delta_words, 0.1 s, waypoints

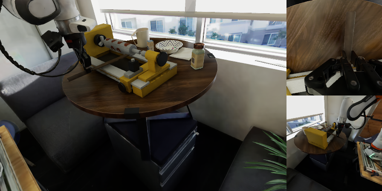R -280 305 623, -2 100 9, -60 -8 80, 19. Camera 370, -7 60 79, 99 11 0

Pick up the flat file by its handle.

R right 1 down 1 away 1 ccw 1 open 30
